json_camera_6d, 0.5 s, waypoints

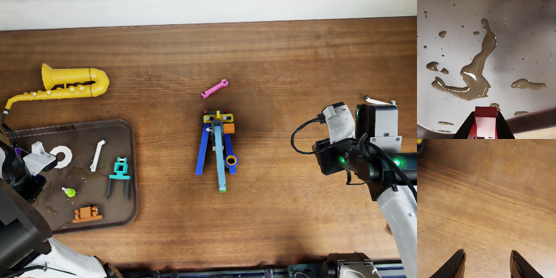R 254 19 761, -15 -12 98, 95 -28 11, 35. L -437 144 841, -12 57 81, 92 36 -12, 14. Camera 890, 0 -36 -93
{"right": {"position": [0.254, 0.019, 0.761], "rotation": [-0.265, -0.951, -0.160, 0.952, -0.284, 0.111], "gripper": 0.035}, "left": {"position": [-0.437, 0.144, 0.841], "rotation": [0.365, -0.738, 0.568, 0.923, 0.364, -0.122], "gripper": 0.014}}

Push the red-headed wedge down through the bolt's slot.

{"right": {"position": [0.254, 0.019, 0.760], "rotation": [-0.265, -0.951, -0.160, 0.952, -0.284, 0.111], "gripper": 0.035}, "left": {"position": [-0.371, -0.015, 0.868], "rotation": [0.819, -0.387, 0.424, 0.526, 0.802, -0.283], "gripper": 0.000}}
